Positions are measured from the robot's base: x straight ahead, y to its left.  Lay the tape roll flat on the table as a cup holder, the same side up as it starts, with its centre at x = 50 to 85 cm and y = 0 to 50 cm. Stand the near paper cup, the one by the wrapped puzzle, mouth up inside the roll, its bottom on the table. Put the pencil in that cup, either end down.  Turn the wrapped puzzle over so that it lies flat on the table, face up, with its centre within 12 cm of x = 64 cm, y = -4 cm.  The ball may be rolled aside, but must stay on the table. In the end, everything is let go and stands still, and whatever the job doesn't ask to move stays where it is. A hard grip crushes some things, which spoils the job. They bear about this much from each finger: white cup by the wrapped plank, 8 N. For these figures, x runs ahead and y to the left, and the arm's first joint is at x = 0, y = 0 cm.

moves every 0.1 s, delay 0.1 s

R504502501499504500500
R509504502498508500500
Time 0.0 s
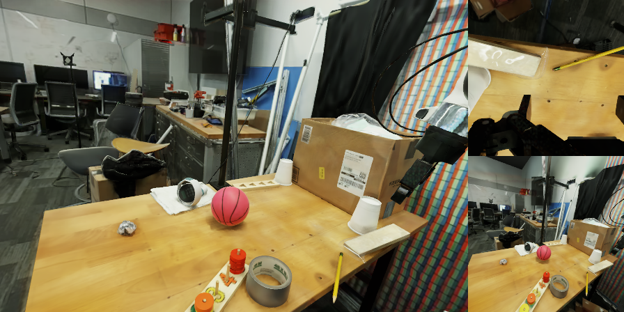C517 R601556368478597512427491432083e636462247

R517509504496515500500
R525512506495521500500
R530514508494525500500
R532515511494527500500
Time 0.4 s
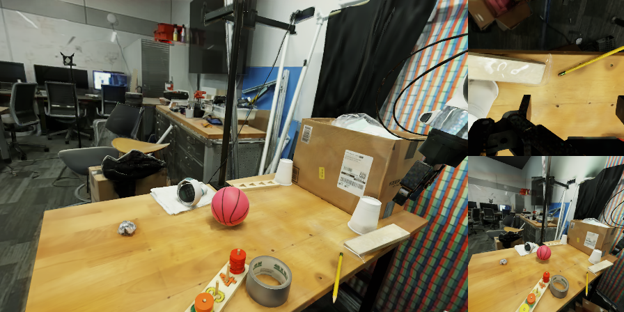C517 R605559368479597510417488446083e633461248

R531513513493527500500
R530511515493528500500
R529508518493528500500
R528506520493528500500
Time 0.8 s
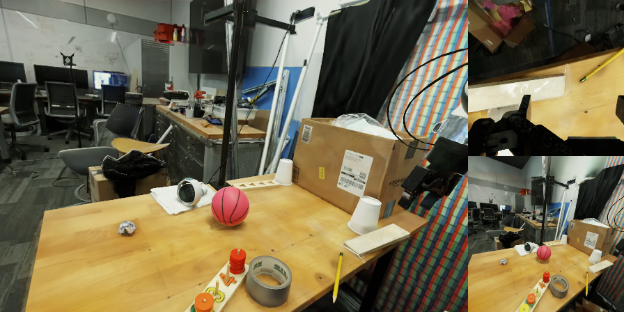C517 R613563370482598509406485470083e629458252

R527504522493528500500
R526502524493528500500
R525500525493528499500
R525499525493528499500
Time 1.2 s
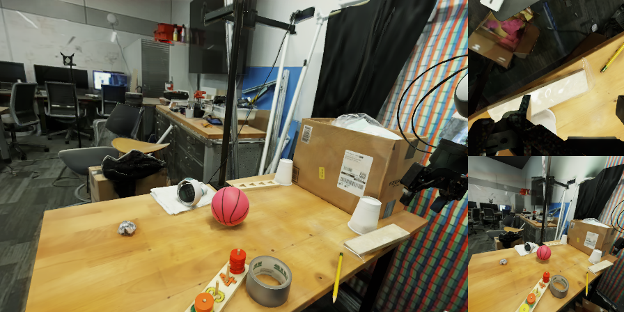C517 R620563375483598507401483497083e626455259

R524499525492528499487
R524498524492528499487
R523499523491527500490
R522500522491527500500
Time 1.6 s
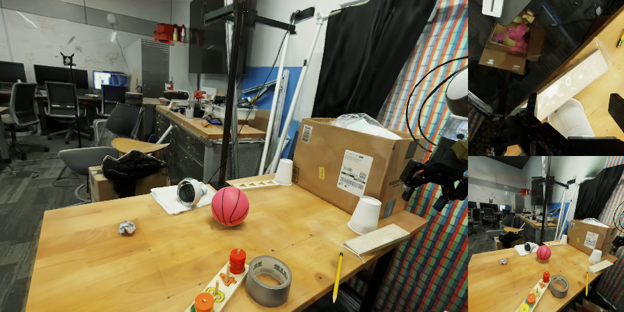C517 R626563381485599506404484525070e623453267

R521503521490527500500
R521506522490528500500
R519511523490528500500
R519516524490527500500
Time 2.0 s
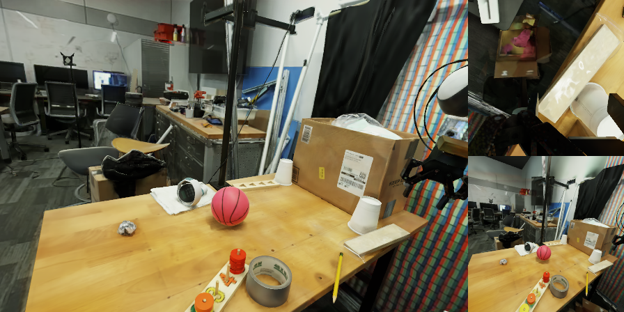C517 R631565387486599503415486550070e620451277

R518522526490527500500
R517526527490527500500
R517531529490528500500
R517533530491526500500
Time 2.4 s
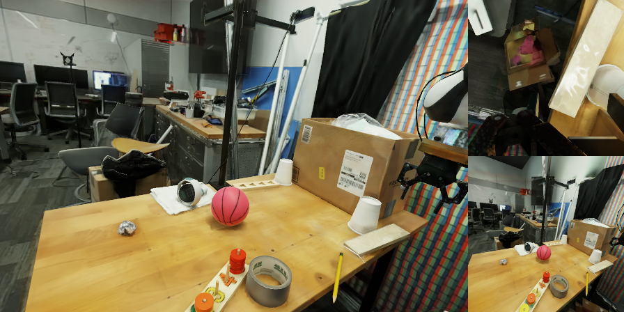C517 R635571392485599499431491572070e617452290

R515527526493520500500
R514524524494517499500
R513520522496516499500
R512517520497515499500
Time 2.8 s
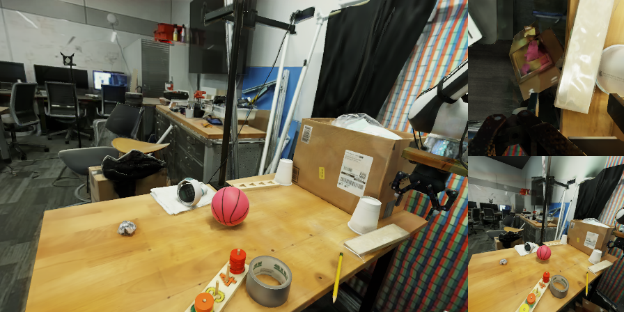C517 R637579397485599495445496584070e615454302

R511514518498513500500
R510512516498511500500
R508508513499508500500
R508506512499507499500
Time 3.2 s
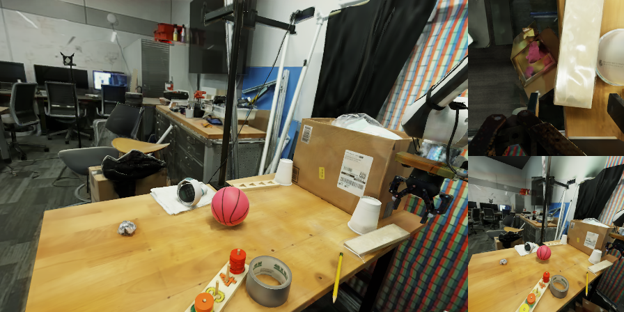C517 R639583400484598494454498589070e614456309

R507506512499507499500
R507506512499507500500
R507507512499507500500
R507507511499507500500
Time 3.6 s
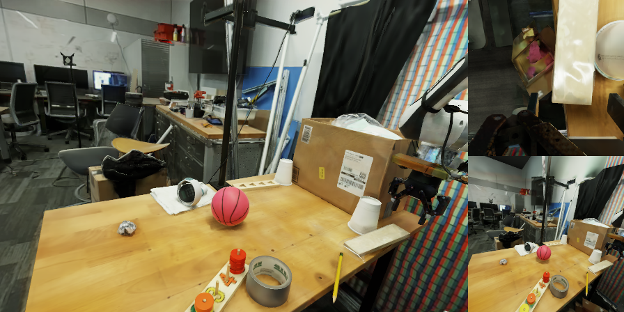C517 R639585402484598493458499591070e613457312

R506505509499506500500
R505503508500504500500
R505501507500503500500
R504500506
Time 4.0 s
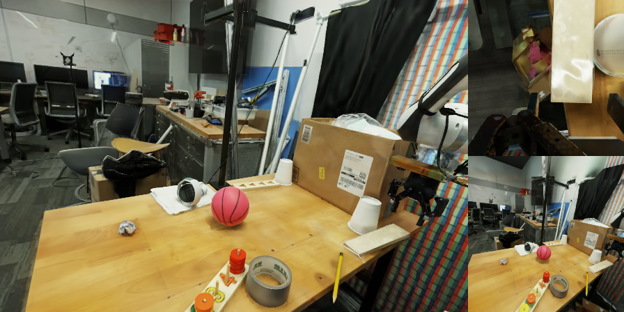C517 R640587403484598493460500592070e613458314

R504499506
R504499506
R504499505
R502500503
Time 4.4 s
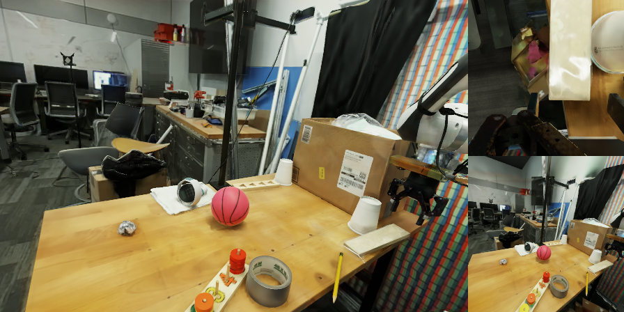C517 R641586404484598494462500592070e613459314

hold
hold
hold
hold
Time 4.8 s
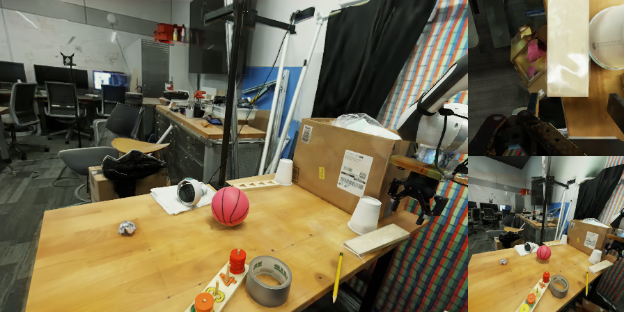C517 R641587405484598494463500593070e613459315

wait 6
R497505499
R496511498
R494520498
R494527497
R495528498
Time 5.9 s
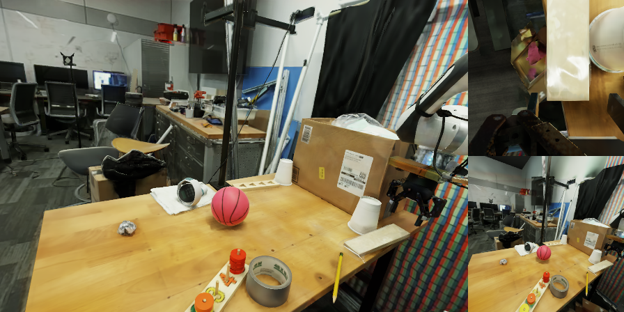C517 R639589404483598492464501593070e612460317

R498527499
R499523500502498498500
R500520500503498499500
R501517500503498499500
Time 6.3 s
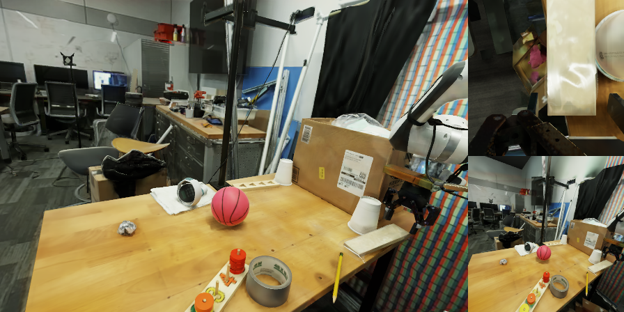C517 R638596404483598491464502593070e611462320

R501514500503498499500
R502514499503498499500
R501514500503498499500
R501513499503498499500
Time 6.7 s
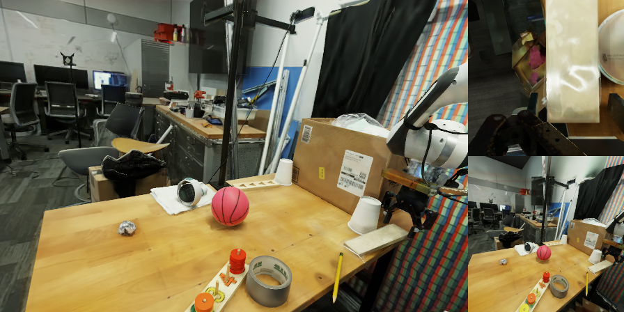C517 R638599404482598491464502593070e611463322

R502511499503498498500
R503508500503498498500
R503506500503498499500
R503505500503498499500
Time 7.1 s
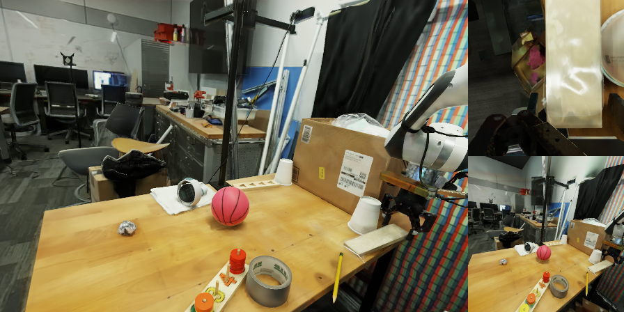C517 R637600403483598491464502593070e611463323

R503505500503498499500
R502504499502498499500
R501503499
hold
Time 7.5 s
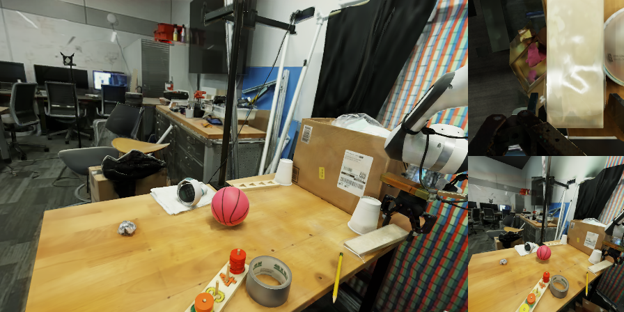C517 R638601403484598493463501593070e611463323

hold
hold
hold
hold
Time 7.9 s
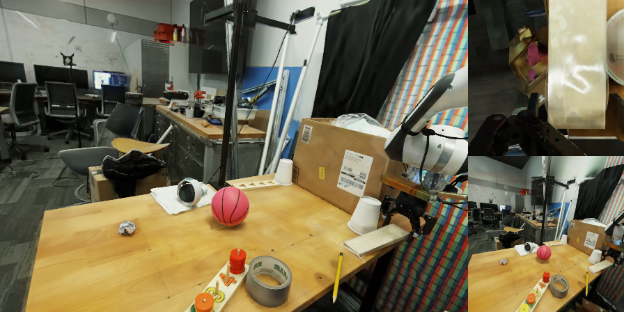C517 R638602403484598493462500593070e611463323

hold
R500499500500500500460
R500499500500500500460
R500499500500500500460
R500499500500500500460
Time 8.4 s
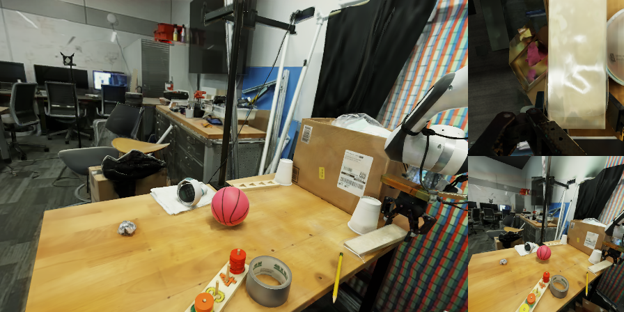C517 R638602403484598493462500593053e611463323

R500499500500500500460
R500499500500500500460
R500499500500500500460
hold
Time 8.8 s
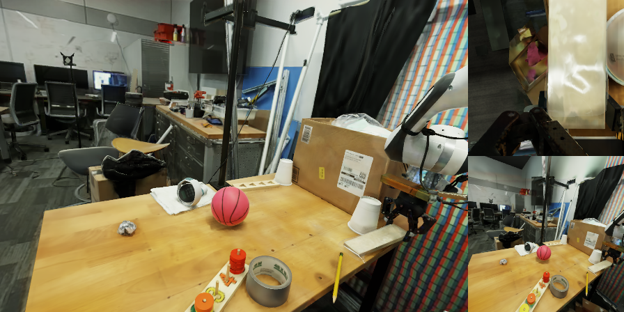C517 R638601404484598493462500593053e611462321

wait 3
R501488496501499498490
R503478492502498496490
R503457485504496491490
R501441478506495487490
R484433482508495484490
R468431488510494484490
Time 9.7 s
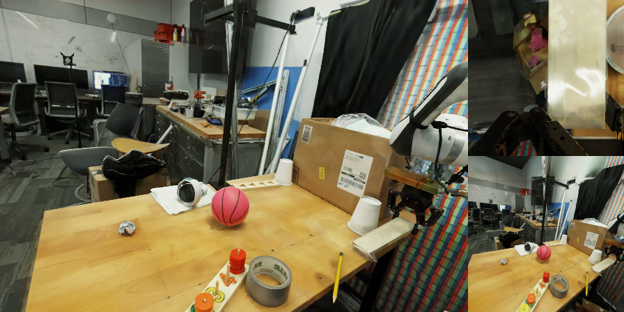C517 R641589402497600496456502590053e612458311

R452437499512493483490
R445444507513492482490
R445452514514492481490
R448457518514492481490
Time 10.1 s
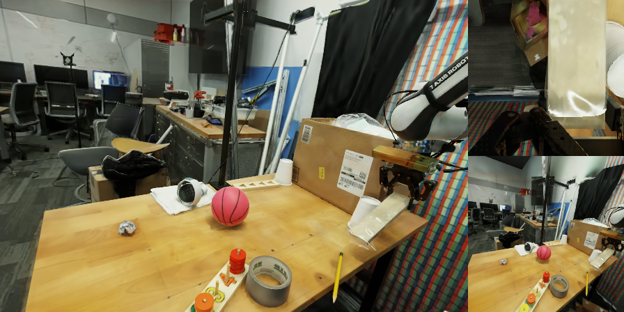C517 R627571404515598509448501586053e613452294

R453462521514492480490
R458465524515493480490
R463470525514493481490
R467472528514493481490
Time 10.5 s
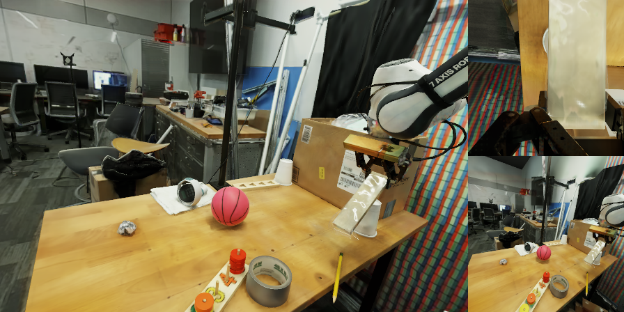C517 R612560411533591526440499580053e612451289

R478478523511495486490
R479481526511496485490
R479482530512495484490
R483487526510497486490
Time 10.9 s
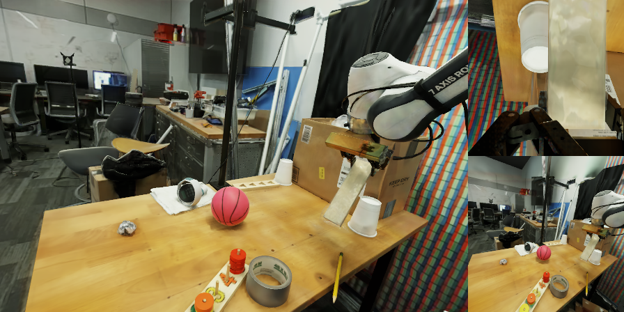C517 R605553417542582540433498574053e610451289

R479491531511496485490
R477492536513496483490
R482494531511497486490
R479496535512496486490
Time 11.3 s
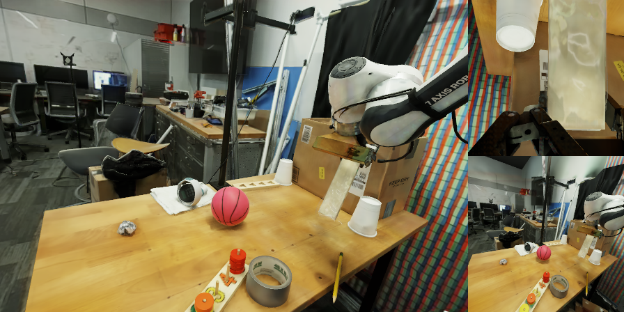C517 R598550424549570552428498570053e607452293

R477495540514495485490
R483496534512497488490
R480498537514496487490
R477499542516495486490
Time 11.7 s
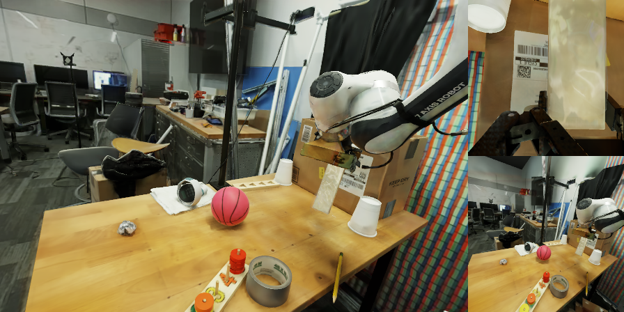C517 R593550432553558562424499565053e603453299

R482498535513496488490
R478501539515495488490
R476501543517494487490
R480500537515495489490
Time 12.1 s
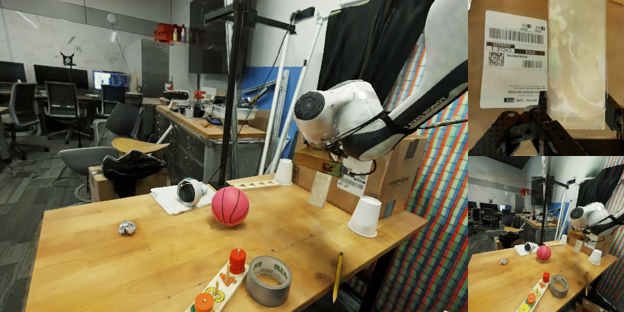C517 R588549441554543572420499560053e598456306

R476503540515495489490
R473502541517494488490
R475501537515494490490
R474503535515495491490
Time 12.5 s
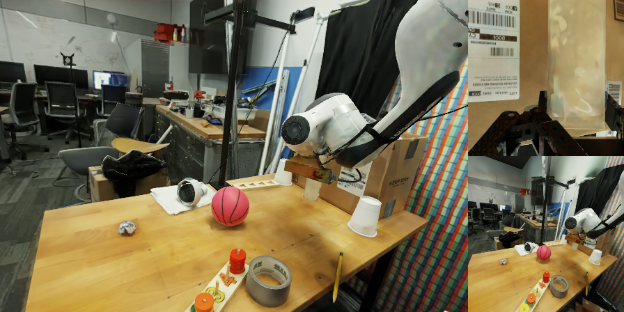C517 R582550449553527580417500555053e593460314

R476502533514495492490
R477500531513495492490
R478500528512495493490
R481500524511496494490
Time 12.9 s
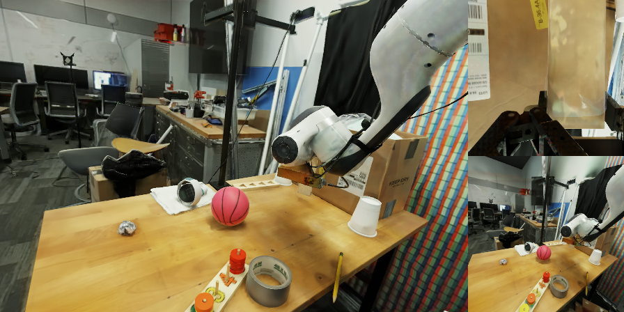C517 R577551456551516585414500551053e588465320

R483500521510497495490
R485499518509497496490
R485499517508497496490
R486498516508497496490
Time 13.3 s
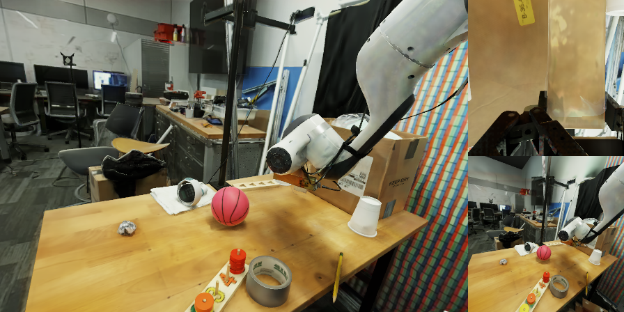C517 R574552459549509586413500550053e585468323

R487498515508497496490
R488498514507498496490
R490499511506498497490
R491498509505498498490
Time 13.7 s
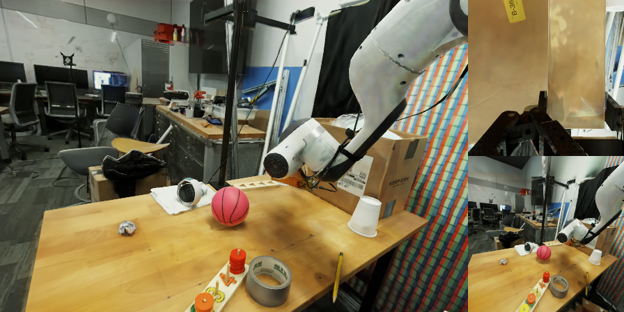C517 R573552462549505587413500549053e584470325

R492497508504498498490
R493497507504499498490
R493497507504499498490
R494498506503499498490
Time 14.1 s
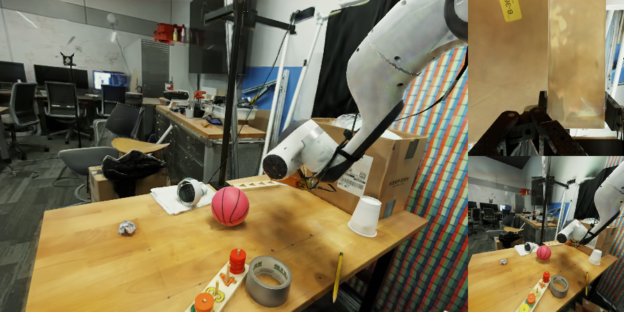C517 R572551462548503588412500548053e583471326

R495500504
R498500502
hold
hold
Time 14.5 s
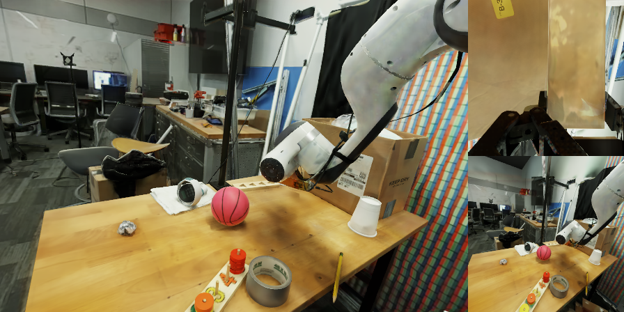C517 R570552464547501588412500547053e581472326

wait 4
R499503496
R498506494
R495511488
R492517482
R489520475498500502490
